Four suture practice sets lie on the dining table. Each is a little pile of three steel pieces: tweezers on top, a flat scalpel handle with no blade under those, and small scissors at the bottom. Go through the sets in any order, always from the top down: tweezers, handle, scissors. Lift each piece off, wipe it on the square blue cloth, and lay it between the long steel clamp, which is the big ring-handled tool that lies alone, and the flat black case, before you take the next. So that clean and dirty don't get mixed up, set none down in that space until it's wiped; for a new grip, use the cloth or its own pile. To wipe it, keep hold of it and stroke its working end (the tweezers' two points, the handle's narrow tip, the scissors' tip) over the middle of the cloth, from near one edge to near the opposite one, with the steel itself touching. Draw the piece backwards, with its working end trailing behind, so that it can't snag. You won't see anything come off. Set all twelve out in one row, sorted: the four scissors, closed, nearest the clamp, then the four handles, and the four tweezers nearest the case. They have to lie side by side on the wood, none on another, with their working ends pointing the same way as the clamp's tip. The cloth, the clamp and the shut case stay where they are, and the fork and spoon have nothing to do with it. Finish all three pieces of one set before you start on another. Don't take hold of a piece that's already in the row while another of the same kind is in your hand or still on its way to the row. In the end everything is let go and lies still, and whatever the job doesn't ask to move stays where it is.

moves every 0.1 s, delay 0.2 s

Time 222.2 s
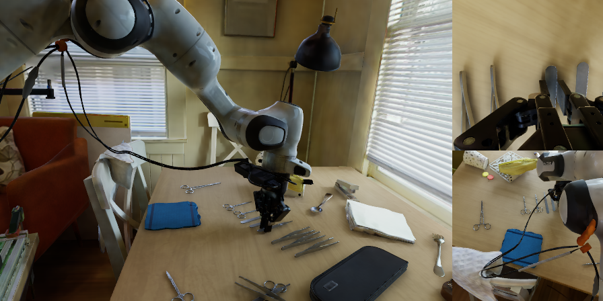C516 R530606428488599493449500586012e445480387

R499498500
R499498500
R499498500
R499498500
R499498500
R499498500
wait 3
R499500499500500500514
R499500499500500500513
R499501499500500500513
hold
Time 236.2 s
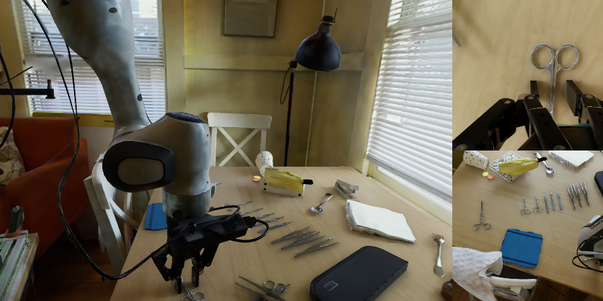C516 R483607371499600501414500448031e424446357

R500503500
R499503500
R499503500
R499503500
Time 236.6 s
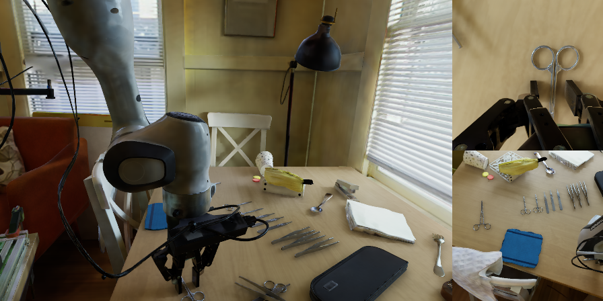C516 R483607371500600500414500449031e424446357

R499502500
R499501500
R499501500500501500469
R499501500500501500469
R499502500500501500472
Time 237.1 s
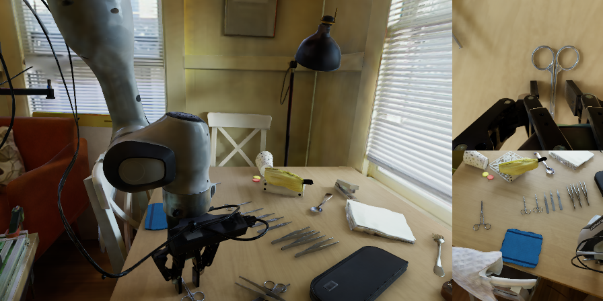C516 R483607371500600500414500449029e424446357

R497499500500500500482
R497499500500500500493
R497499500500500500495
R497499500500500500495
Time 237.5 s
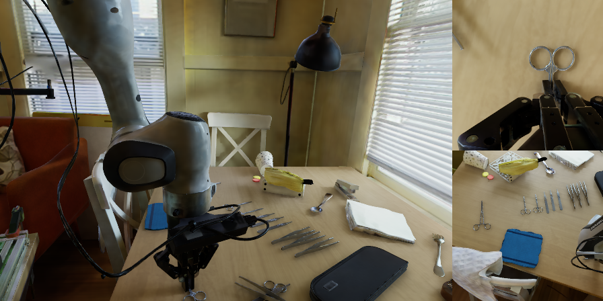C516 R483607371500600500414500449004e424446357

R497499500500500500495
R497499500
R497499500
R497499500
R497499500
R497491500
R497483500
R497471500
R497460500
R494449509498501500495
R490443517496501499495
R485451530493502497495
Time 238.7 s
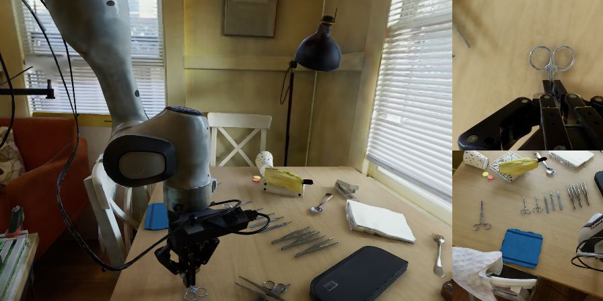C516 R484603371501600500414501449004e421444357

R480461539491502496495
R479473537492502497495
R480483536492502498495
R483487535491503497495
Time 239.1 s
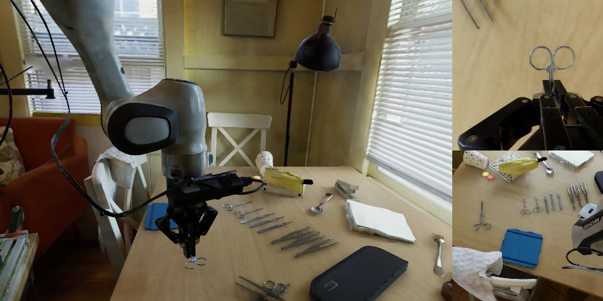C516 R482592381505600495413501450004e411439359

R486489536491503497495
R488489539490503496495
R490489542490503496495
R493490542490503496495
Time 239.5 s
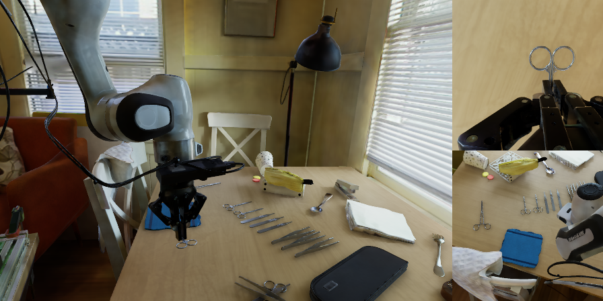C516 R476591393508599488413501451004e407438363

R493492543490503496495
R494494543490503496495
R495496543490502497495
R495497544490502497495
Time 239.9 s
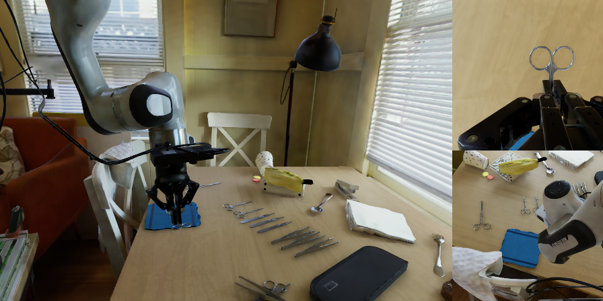C516 R471589406512597480412501453004e406439368

R496497546490503496495
R496497545490503496495
R496497546489503496495
R495497547489503496495
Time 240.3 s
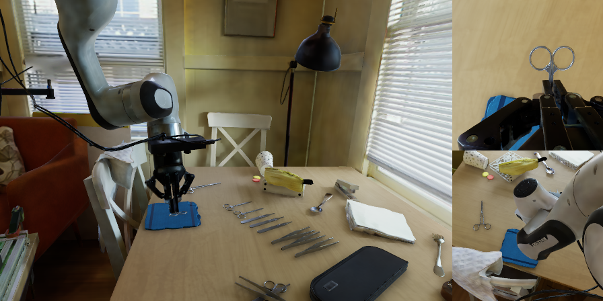C516 R467589419515595473411501454004e407441374

R496497547489503496495
R495498548489503496495
R496498546489503496495
R497498542490502497495
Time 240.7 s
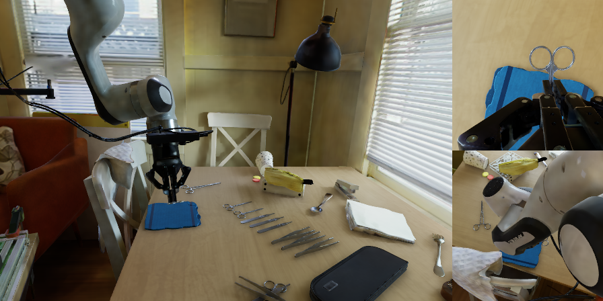C516 R464589433518592465410501456004e410445382

R498499537490502497495
R499499530491502497495
R500499524492503497495
R501502516494502498495
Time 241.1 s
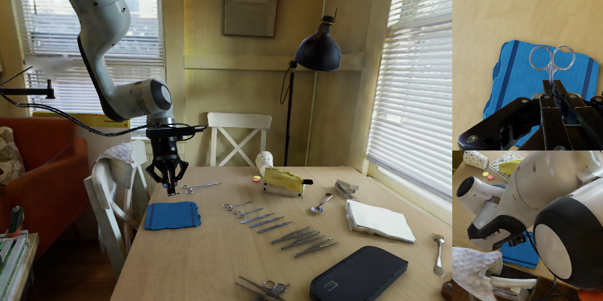C516 R461589444521588458410501457004e412450391

R503504509495502499495
R504505504496501500495
R504505501497501500495
R504502501
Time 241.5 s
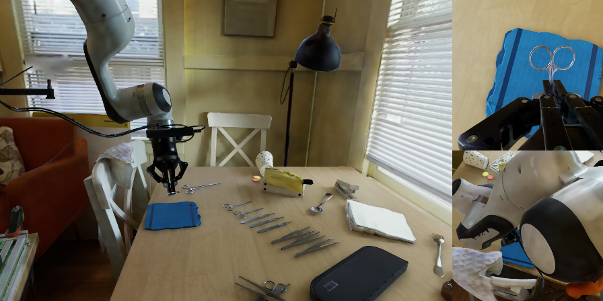C516 R460591449522586454409501458004e413454396

R504502501
R504502501
R504501501
R504499502
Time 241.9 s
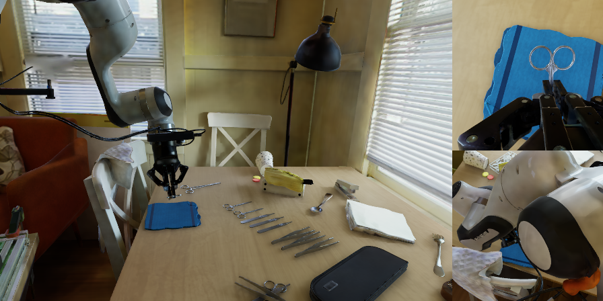C516 R460594449522586453409500458004e414456397

R504497502
R504496503
R504495502
R504495502
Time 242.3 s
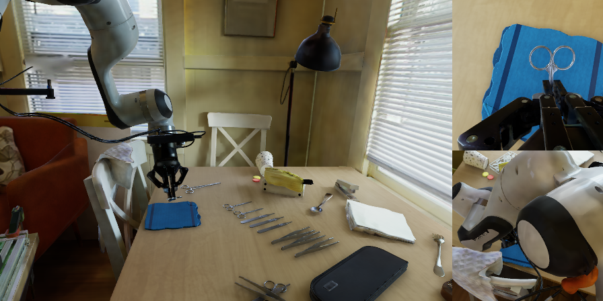C516 R460595449522585453409500458004e415457398

R503495501
R502496500
R500498499
hold
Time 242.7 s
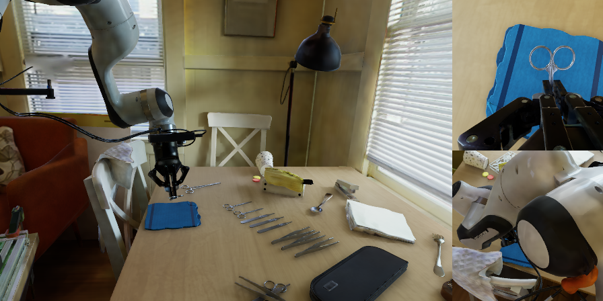C516 R461594450522585453409501458004e415457398

hold
R498500500
hold
hold
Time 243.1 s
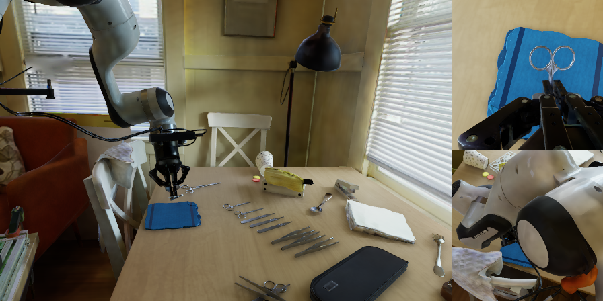C516 R462594449522585452409500459004e415457398

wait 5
R500501500
R500503500
R500505500499500500495
R500506500
R500507500
R500507501498500499495
R501506501
R502506501
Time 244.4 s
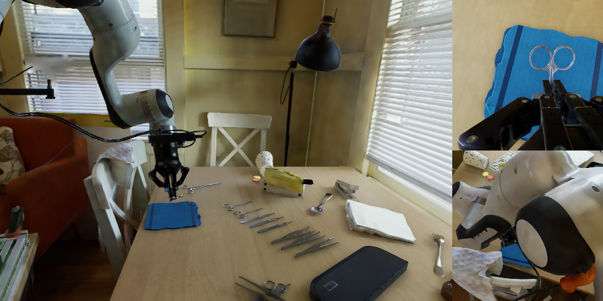C516 R461595449522585451409499458004e416458399

R502506501
R503506500498500498495
R504506500498500498495
R504506500498500497495
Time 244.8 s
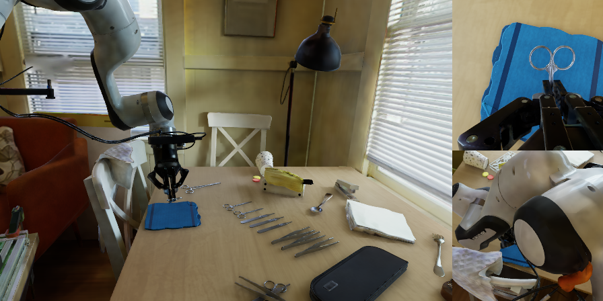C516 R460597449521584450409498458004e416459400

R504506501498500497495
R500500500500500500495
hold
hold
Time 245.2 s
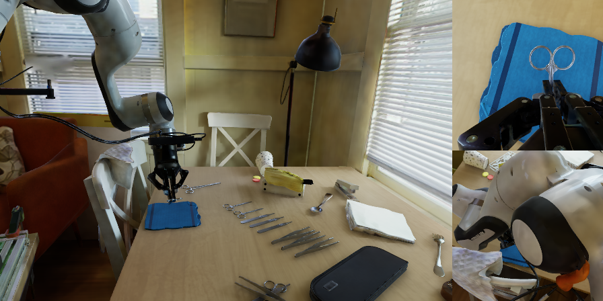C516 R460597449522583449409498458004e416460401

hold
R500502497
R500504495
R500505493
R500506490
R501507489
R500500500
R500500500500500500495
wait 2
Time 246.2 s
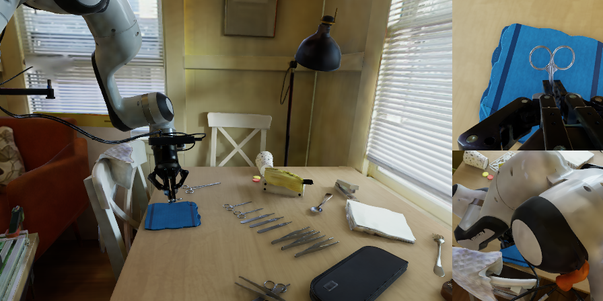C516 R461597449522583448409498458004e416460401

R500502498
R500503496
R500504493
R500505491
R501506490
R500500500
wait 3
R502503496
R504506491
R508507484
R511508476
R512508470
R511508467
R511506465
R511504464
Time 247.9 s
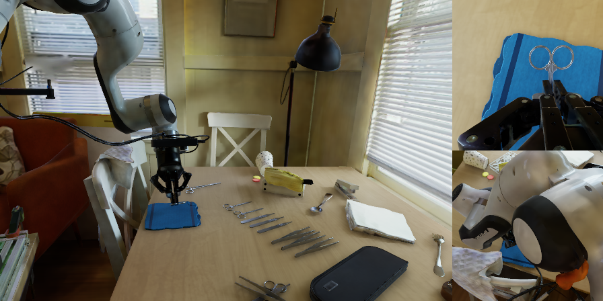C516 R464598445521582447409497459004e417460400

R510502465501498499495
R509501466
R507500467
R506499467
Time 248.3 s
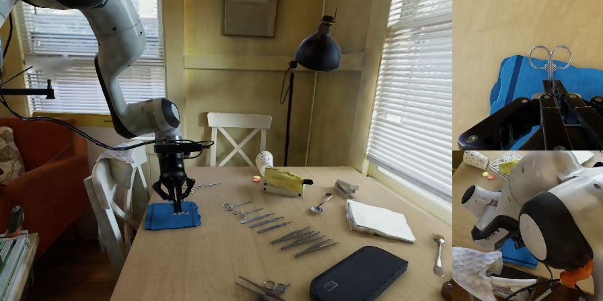C516 R467600436521582446409497459004e418458398

R506499467
R505499466
R505499467
R504499467
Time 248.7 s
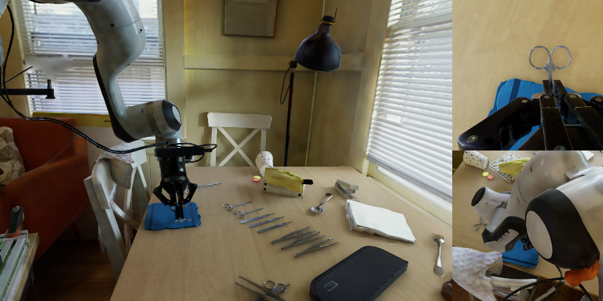C516 R470600428521581446409497459004e418456395

R502499471
R501499475
R500486478502498499495
R500473479
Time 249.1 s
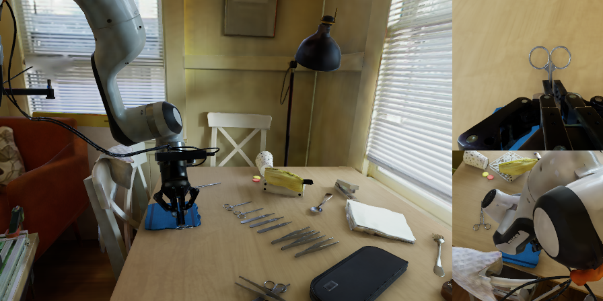C516 R472601421521581446409497459004e418454392

R502464489503503500495
R504459498505509500495
R506468509507516501495
R508479518507521502495
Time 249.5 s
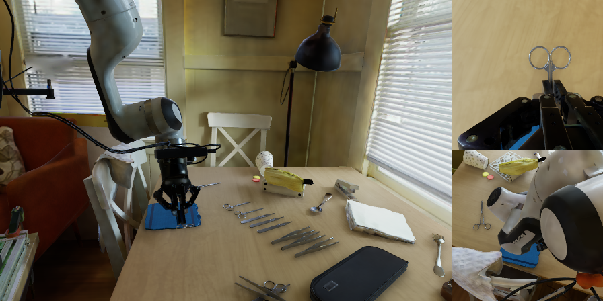C516 R473596417521582446408497460004e417451389

R512489527508523502495
R515497532508525502495
R517503536508526502495
R518507538507527501495
